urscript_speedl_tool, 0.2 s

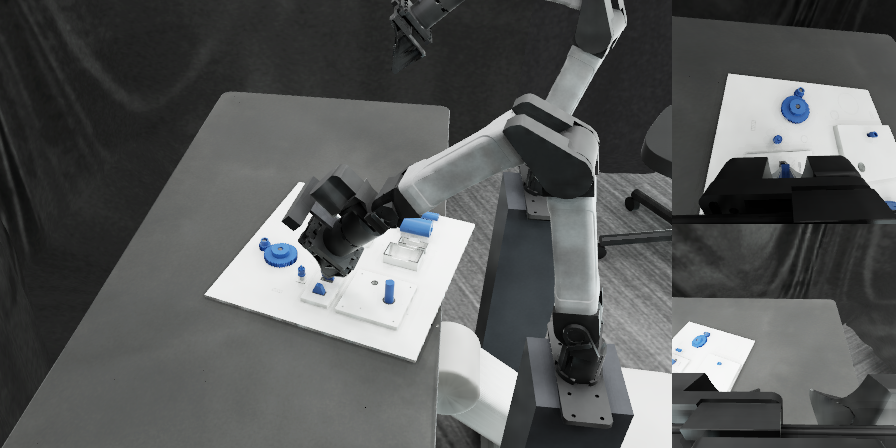R 130 600 1353, -74 67 5, 10 4 99, 74. L -10 792 904, -52 74 42, 40 -22 89, 10. Camera 829, 0 61 80, 100 0 0

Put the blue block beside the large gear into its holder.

speedl(in_tool([0.000, 0.000, 0.000, 0.00, 0.00, 0.00]), a=5) # right
rq_move(0) # right
speedl(in_tool([0.009, -0.009, 0.004, 0.04, 0.01, -0.04]), a=5) # left
rq_move(255) # left
